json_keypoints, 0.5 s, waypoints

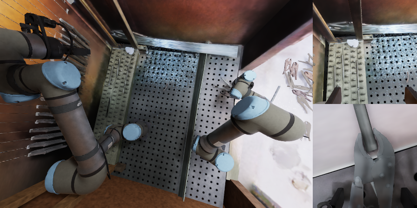R 582 -381 53, -1 -13 -99, -98 20 -2, 80. L 370 546 718, 48 0 -88, 2 -100 1, 87. Camera 186 61 1165, 7 17 -98, 27 -95 -14
{"right": {"points": [582.4, -365.7, 171.8, 630.6, -391.6, 53.9, 532.5, -371.2, 51.8]}, "left": {"points": [312.0, 545.1, 822.9, 370.5, 491.8, 717.8, 368.5, 599.2, 717.2]}}

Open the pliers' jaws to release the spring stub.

{"right": {"points": [591.3, -338.8, 182.3, 619.2, -364.4, 64.5, 562.1, -345.2, 62.2]}}
